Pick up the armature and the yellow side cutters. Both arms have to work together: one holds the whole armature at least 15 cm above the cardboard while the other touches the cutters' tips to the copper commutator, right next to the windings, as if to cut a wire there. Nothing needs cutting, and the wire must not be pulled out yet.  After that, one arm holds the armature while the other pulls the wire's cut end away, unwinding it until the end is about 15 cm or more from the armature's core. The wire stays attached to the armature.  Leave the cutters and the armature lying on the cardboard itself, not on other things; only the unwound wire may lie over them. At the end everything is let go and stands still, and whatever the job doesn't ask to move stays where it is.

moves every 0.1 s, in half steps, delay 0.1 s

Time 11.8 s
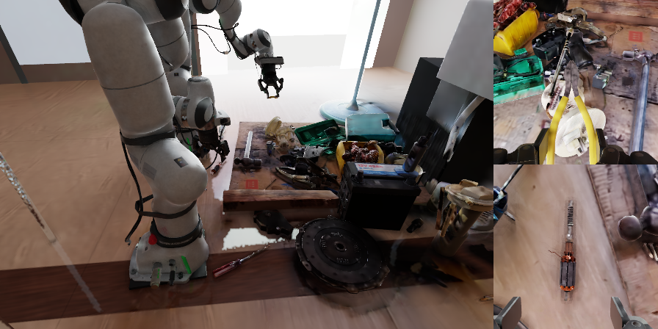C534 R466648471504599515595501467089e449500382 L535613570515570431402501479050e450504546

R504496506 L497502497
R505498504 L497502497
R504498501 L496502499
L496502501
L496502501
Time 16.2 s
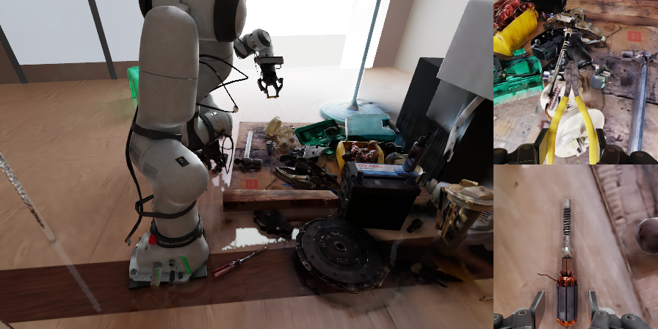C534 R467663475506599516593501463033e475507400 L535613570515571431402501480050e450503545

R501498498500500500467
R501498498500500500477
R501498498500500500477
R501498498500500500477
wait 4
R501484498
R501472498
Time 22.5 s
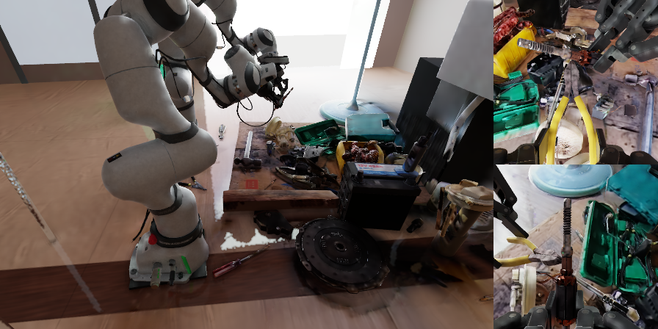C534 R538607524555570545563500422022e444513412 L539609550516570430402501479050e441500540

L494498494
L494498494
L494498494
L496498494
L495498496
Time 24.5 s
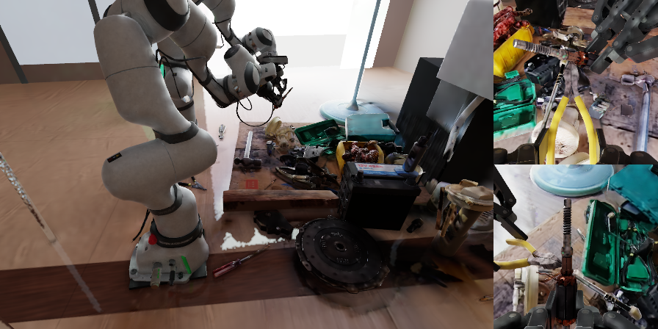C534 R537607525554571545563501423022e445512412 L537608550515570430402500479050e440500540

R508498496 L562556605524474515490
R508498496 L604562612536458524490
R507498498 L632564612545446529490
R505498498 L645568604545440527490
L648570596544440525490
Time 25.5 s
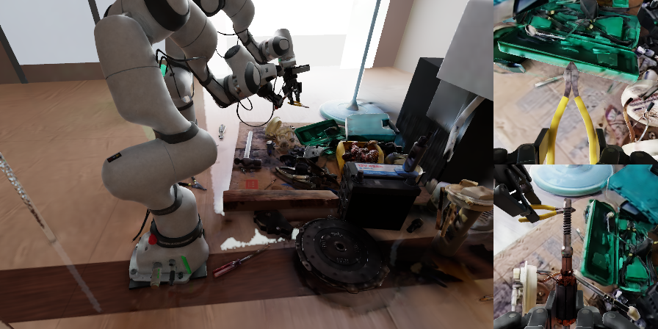C534 R538607524554571545563501423022e445512412 L567626574526593472430498429050e460507539

L534644542510488502490
L528650534504492499490
L524652532
L521632535
L520612539
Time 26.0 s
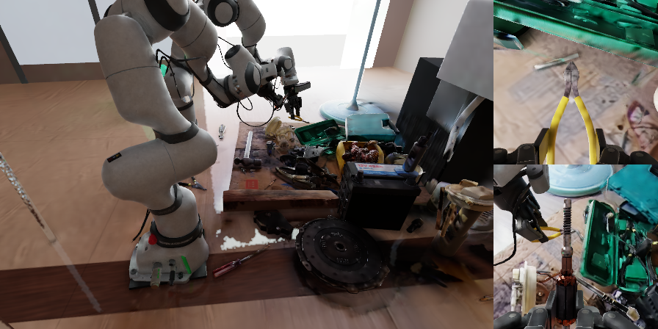C534 R538607524555571545563501423022e445512412 L569648575524594476433498426050e473514539

L521584537
L519566535504500495490
L518548532502500494490
L514538531502500494490
L512534530
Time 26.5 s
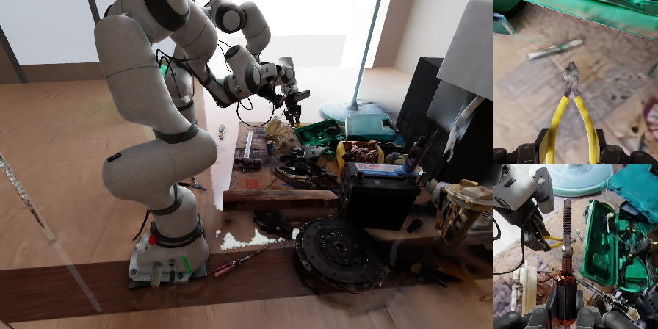C534 R538607524554571545563501423022e445512412 L570655575524594477433499426050e479518541

L512534532
L511534529
L511534529
L508532526
L506526519
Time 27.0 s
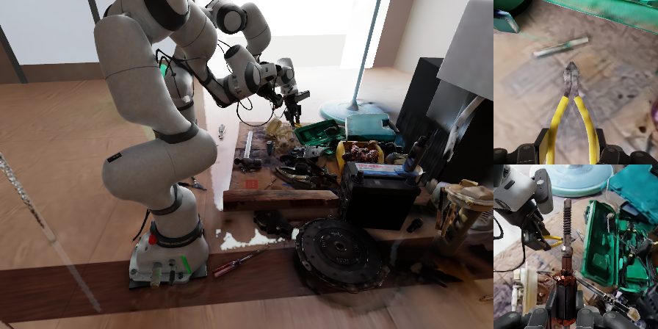C534 R538607524555570545563501423022e445512412 L570658578526594477433500425050e480520542

L505514508
L504502499
L501496496
L497494497
L496496499
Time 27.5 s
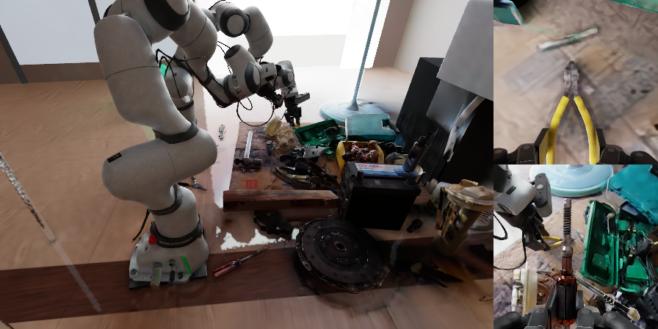C534 R538607524555571545563501423022e445512412 L572660579526594477433501426050e482522543

L496496499
L496496499
L496496499
L496496499
L496496499
L496496499
L496496499500500500514
L496496499500500500513
L496496499500500500513
L496496499500500500508
L494498498
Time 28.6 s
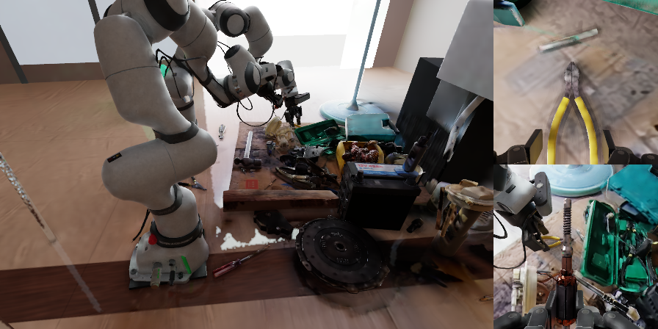C534 R538607524555571545563500423022e445512412 L572660580527594477433501426063e482522543

L492502497
L494502498
L496502499
hold
hold
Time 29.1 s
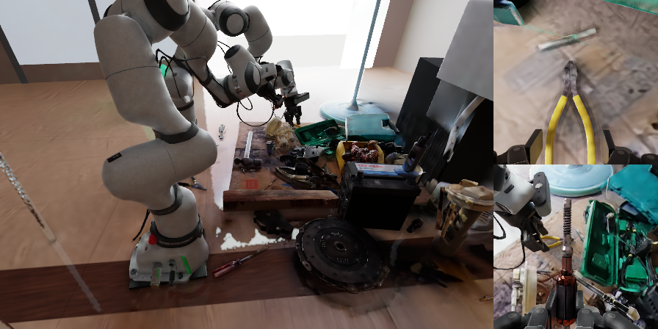C534 R538607524555571545563500423022e445512412 L571659579526594477433501426063e480520543

hold
L501486498
L501474498
L501436498
L497402497
L492368497
L487348495498498506500
L475342487495494513500
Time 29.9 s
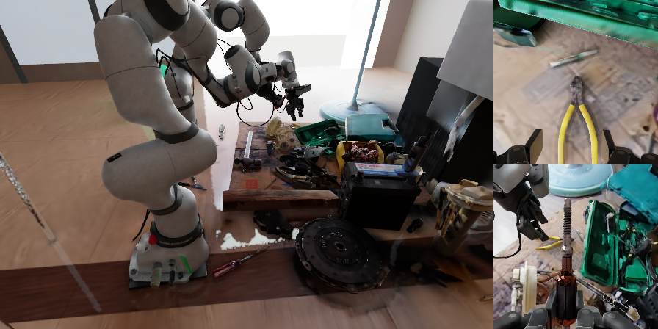C534 R538607524555571545563500423022e445512412 L573645579528593477432503426063e475516541

L466346477491490520500
L451354459483482534491
L443362445477476545491
L435368432474468561483
L431372426472464573491
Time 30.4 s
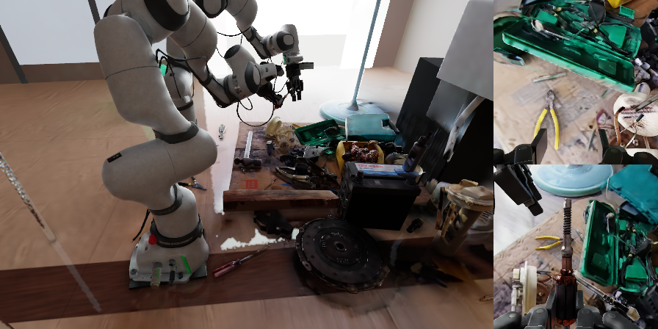C534 R538607524555571545563500423022e445512412 L565615570516592465439482423054e460506539

L428378423474462582483
L427382427479462586491
L430392430487466589483
L433404433489468588491
L447446440497476573490
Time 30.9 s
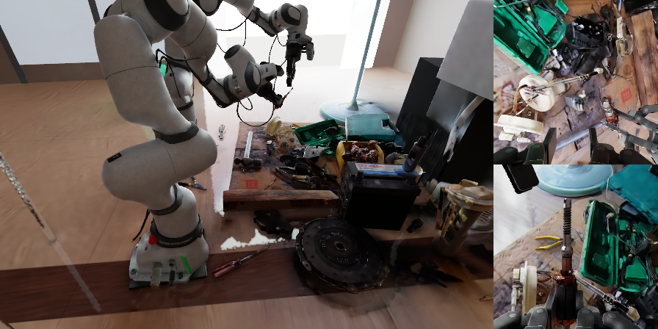C534 R538607524555571545563500423022e445512412 L548588549483580443476441423032e457505539

L460482441500480559500
L472530443503486539500
L474560444504490525500
L475570451505492517500
L478568456505492510500
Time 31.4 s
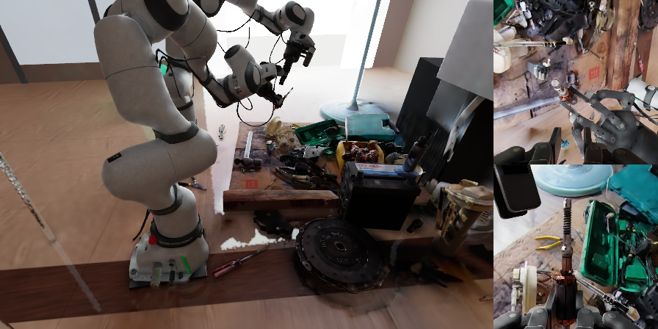C534 R538607524555571545563500423022e445512412 L539587535464571439498434425026e459506538

L482550468506492506500
L485534476507490505500
L489522483508490503500
L492518487508490503500
L497512490508492503500
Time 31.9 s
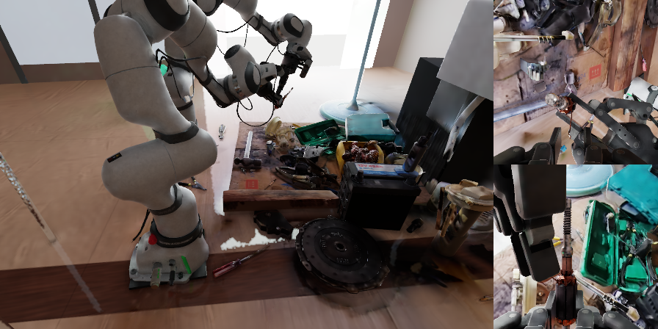C534 R538607524555571545563500423022e445512412 L535594530464570438500434425026e457505536

L501508496507492505500
L506506500507492505500
L509506503507492505500
L509504503509492503500
L509504503509492503500
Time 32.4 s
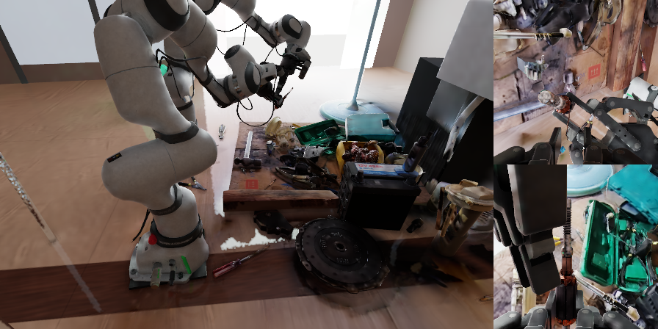C534 R538607524555571545563501423022e445512412 L534595528464570438501434425026e456504536

L507504505508494503500
L502502505506496502500
L500502506
L497500508
L495500507
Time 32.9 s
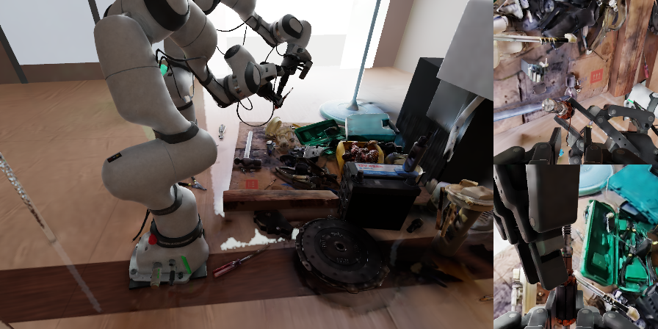C534 R538607524555571545563501423022e445512412 L536596528465571439504436423026e456504536

L495502507
L495502507
L496502505
L497502503
L497502503
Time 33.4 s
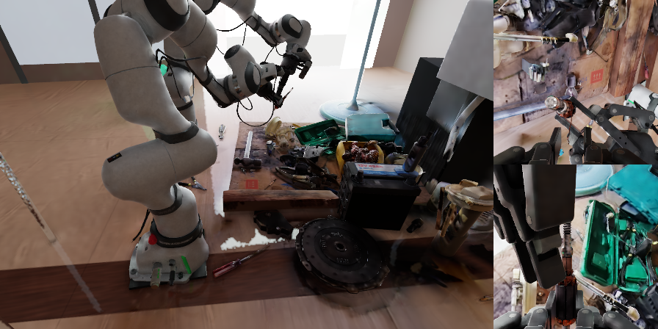C534 R538607524555571545563501423022e445512412 L535596528465571439504436423026e455504536

hold
hold
hold
hold
hold
L500500500498502499474
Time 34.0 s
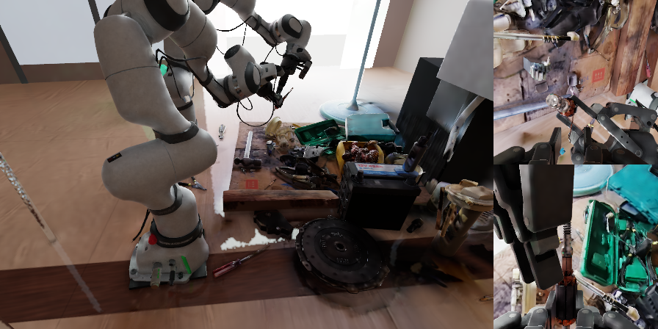C534 R538607524555571545563500423022e445512412 L535596529465572440504437423026e455504536

L500500500498502499474
L500500500498502499476
L500500500498502499492
hold
hold
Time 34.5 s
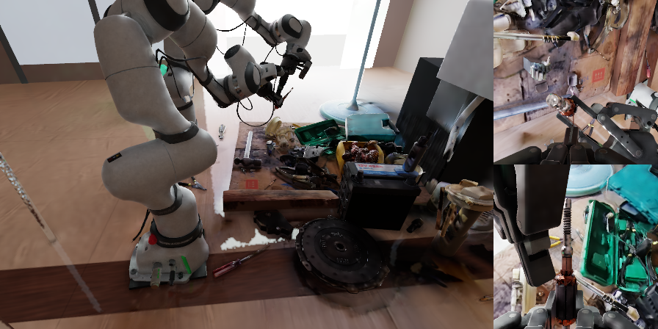C534 R538607524555571545563500423022e445512412 L535596529465572440504437423001e455504536

hold
hold
hold
hold
hold
L497492508
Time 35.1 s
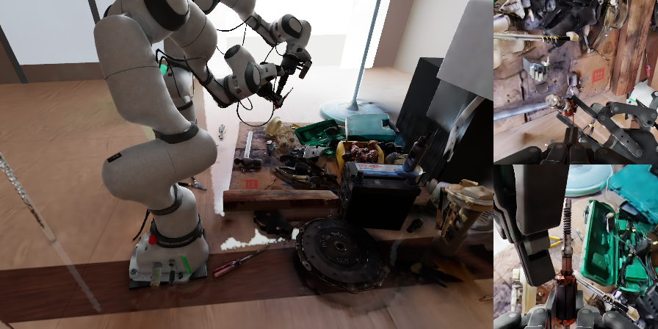C534 R538607524555571545563500423022e445512412 L535596529465571439503436423001e455504536

L495484513
L491472524
L488460534
L488450545
L486446550
L485444552
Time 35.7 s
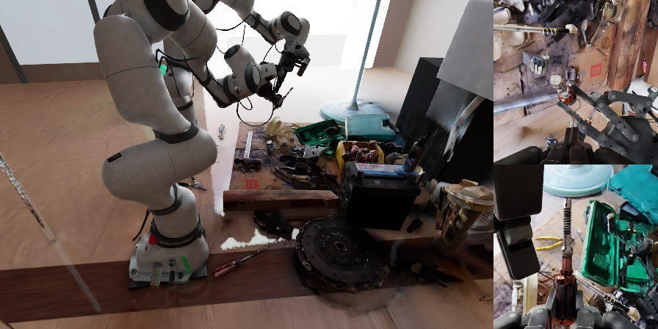C534 R538607524555570545563501423022e445512412 L533592532464570438503435424001e454504537

L484446550
L484448550
L485450548
L485450548
L485450548
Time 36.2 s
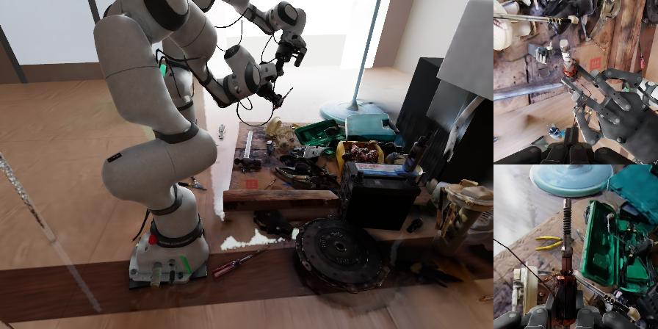C534 R538607524555570545563501423022e445512412 L530582540465570438503435424001e451503539

L485448548
L482448549
L484452545
L485456541
R501506496 L490466533
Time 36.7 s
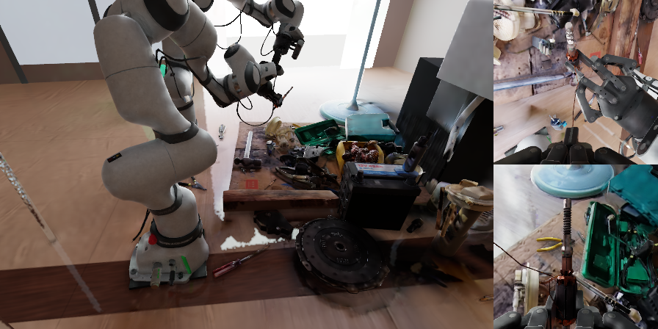C534 R538606525555570546564501423022e445512412 L527576546465570438503435424001e450503540

R501510492 L493474525
R502512490 L494478521
R502512490 L495480519
R502512490 L495482519
R501510492 L495482519
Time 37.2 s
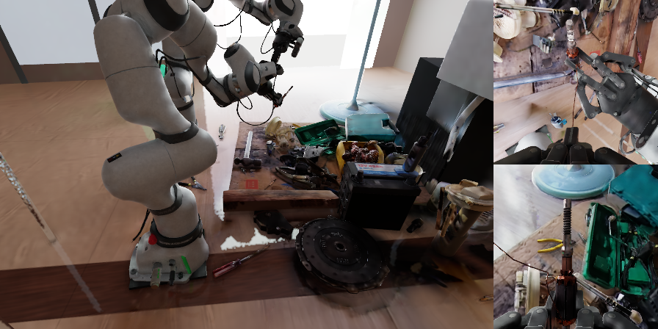C534 R538606525555570546564501423022e445512412 L527575547465570438503435424001e450503540

R501510492 L496482518
R500508494 L498488512
R502506494 L499494508
R501506496 L498498506
R501506496
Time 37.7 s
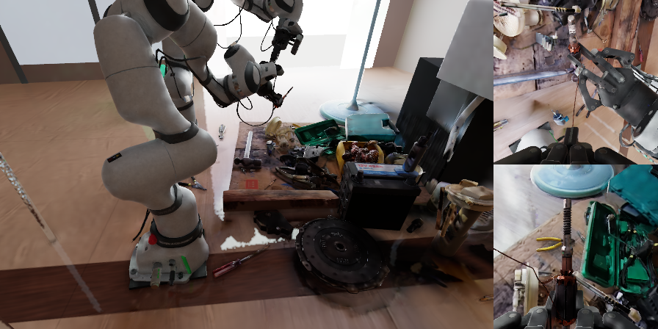C534 R538607525555570545563501423022e445512412 L526572550465571439503436423001e450503540

L501504496
R498488512 L503508491
R497484514 L502510488
R496484516 L502510488
R496484516 L502510488
R497484514 L502510488
R496484516 L502510488
R496484516 L503510491
R496484516 L503508491
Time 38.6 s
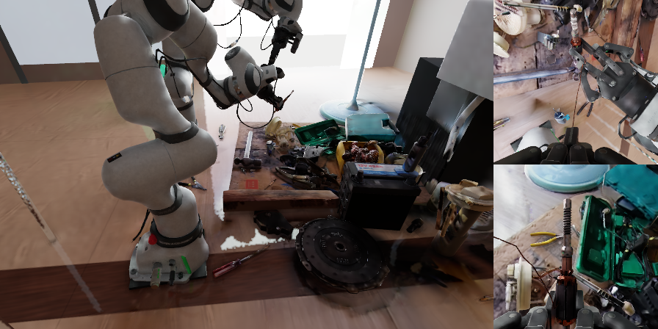C534 R538609522555572543562500422022e445513412 L526571551465571439503436423001e450503540

R495484515 L505508493
R495488513 L506506496
R495494507 L505504498
R497500501 L504500499
R496504499
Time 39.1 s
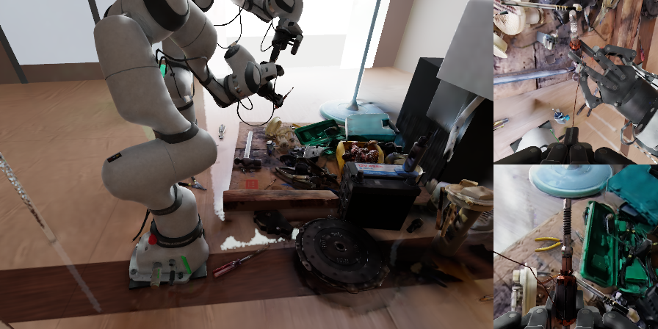C534 R538606525555570545563501422022e445513412 L526573549464571440503436423001e450503540

R497504497
R497504497
R497504497
R499504497
R499504497 L502496501500498500527
R499504496 L502496501500498500527
R499504496 L502496501500498500525
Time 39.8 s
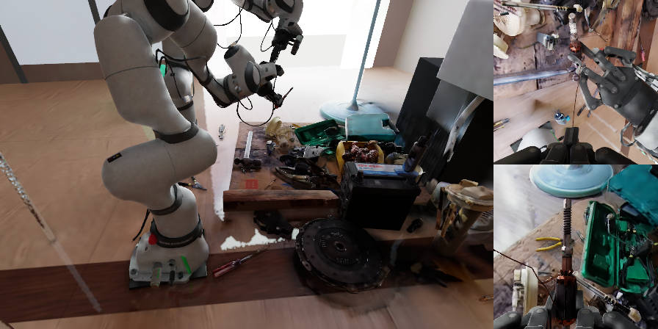C534 R538606525555570546564501423022e445513412 L526573550464571440503436423016e450503540

R503504492 L500496500500498500512
R503504492
R503504492
R503504492
R503504492
R503504492
R502502494
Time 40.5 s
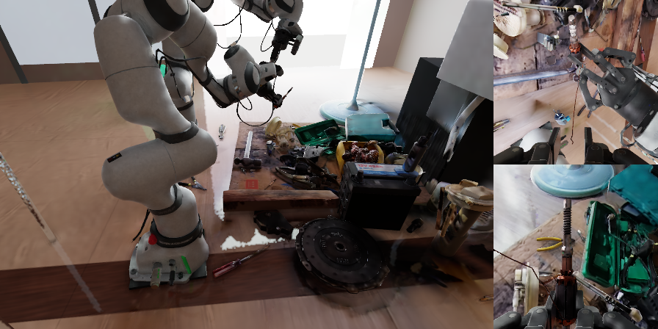C534 R538607525555570546563501423022e445513412 L526573550464571440503436423028e450503540

R501500496
L504492506
L507486511
L516468527
L524454540
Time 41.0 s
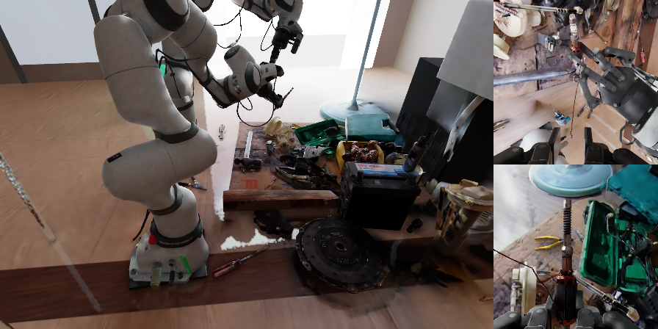C534 R538607524555570545563500423022e445513412 L527571550466572440503437423028e450503541

R493504502495496502490 L519446577503498503500
R489508500488492504490 L514450609507498505500
R476518502476478508490 L501462643511496504500
R464522506467466514490 L491472667516498504500
R454524509460452517490 L481480670518500502500
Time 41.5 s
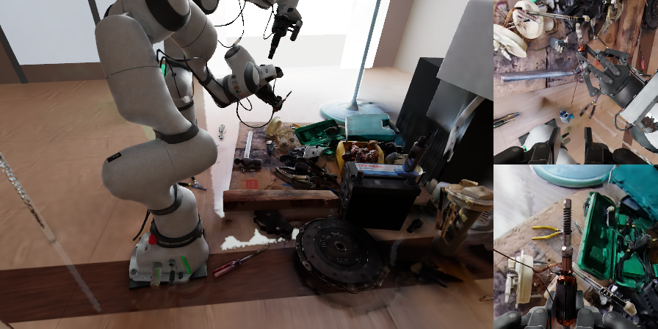C534 R536611523552575541567493426022e447512412 L528561564471575440506439421028e453504544

R452518510458444523490 L477484662519502505500
R448512509459436525490 L482490625517506506500
R447512511461434526490 L487496595512508507500
R448518513465432526490 L491506559508510507500
R450526516468434524490 L493510536505512508500
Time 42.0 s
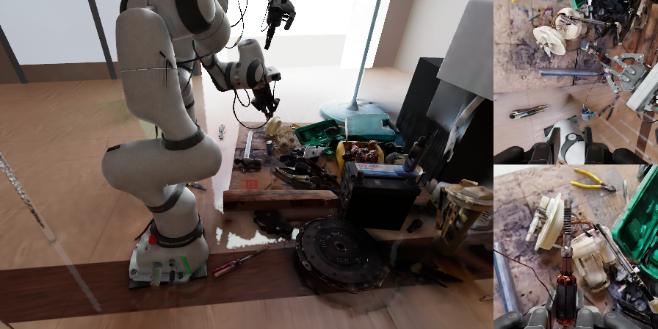C534 R525621522523593528593488465022e459510410 L525555588476580446509446416028e459508550

R455540518475440521490 L493514525504512508500
R467554520481448518490e502540558 L490512522504512508500
R481576523486460514490e493550572 L489512519504512508500
R491590524488468510490 L487512519504512508500
R501604526492480504490 L492510516502508507500
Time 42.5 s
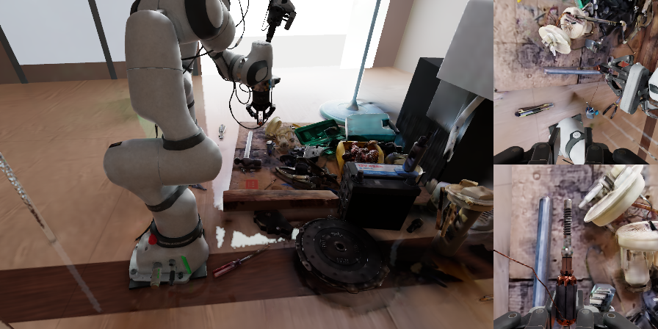C534 R517630520501598520600500497022e462514414 L525556589474581447508448415028e461509550

R506610525496488501490 L498508510501506504500
R508614524e483570577 L500504506
R513616524e481574576 L499500504
R517594523 L497498501
R517574523500500494490 L496496501
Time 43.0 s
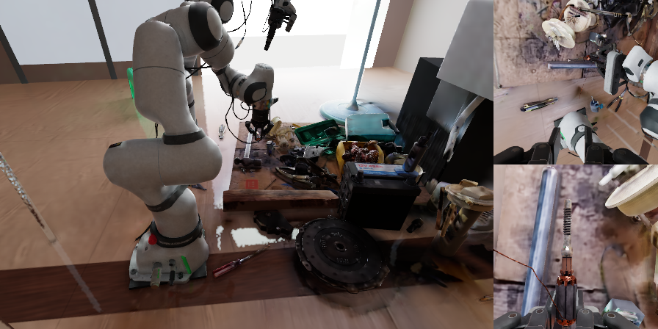C534 R515653520496599516600503504022e460524427 L524558591469580449507448415028e464511551

R515546524502500494490 L496496499
R512528526e483534528
R508510524e485522518 L499498496
R510500520 L499500496
R508496518 L499500496
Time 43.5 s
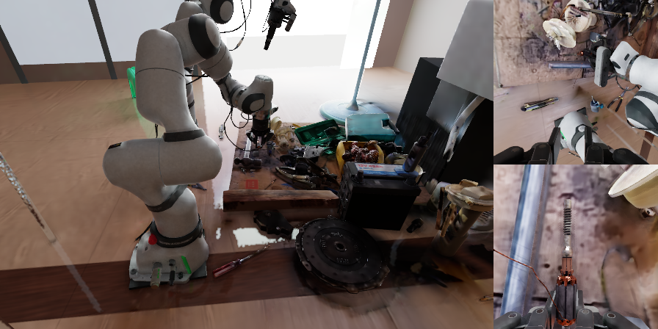C534 R516661522498599516600502504022e458530432 L524557591470580449507448415028e464511552

R507496515 L499500496
R510498514 L499500496
R509500512 L499500496
R506502506 L499500496
R503504503 L499500496
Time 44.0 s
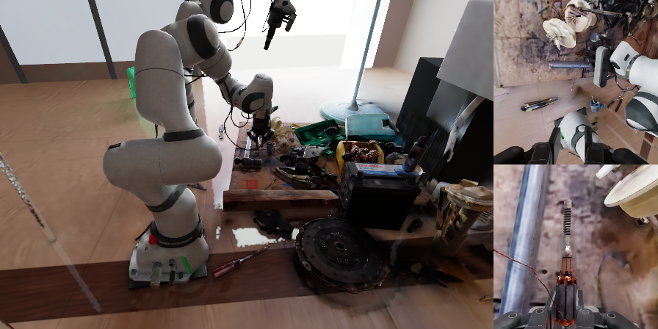C534 R517660523498599517600501504022e458531433 L524557591470580449507448415028e464511552

L499500496
L499500496
L499500496
hold
hold
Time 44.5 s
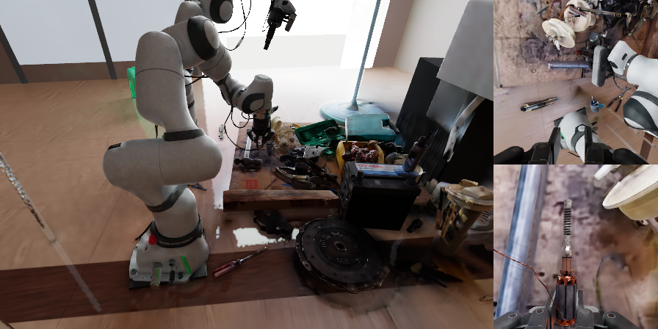C534 R517661524499599517600500504022e457532433 L524557591470580449507448415028e463511552

hold
R496498499
R496498499
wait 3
R498498499500500500514
R498498499500500500513
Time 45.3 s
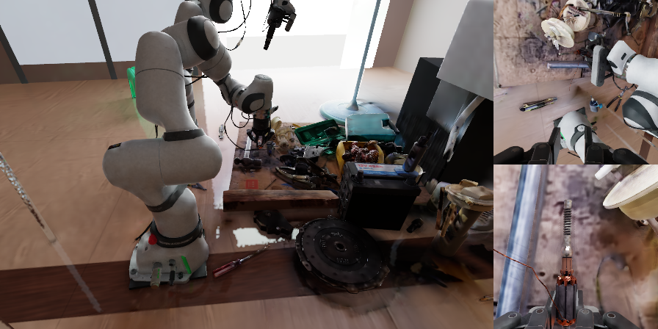C534 R517661524499599517600500504022e457532433 L524557591470580449507448415028e463510551

R498498499500500500513
R499498497500500500509
hold
hold
hold
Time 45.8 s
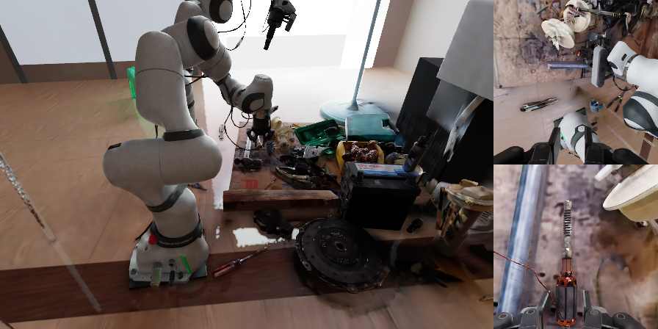C534 R517660524499599517600500505035e457531433 L524557591470580449506448415028e463510551

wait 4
R499488496
R498476493
R498442487
R498412482
R497380478e480436444
R494362475e480430433
R494382475
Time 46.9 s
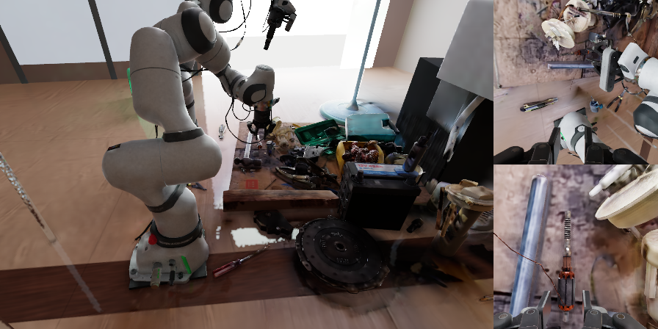C534 R518645523498598518600501505035e456525428 L524557591470580449507448415028e463510551

R494412476
R497456480
R502488482495502496500
R505504485493502495500
R507508488493502495500
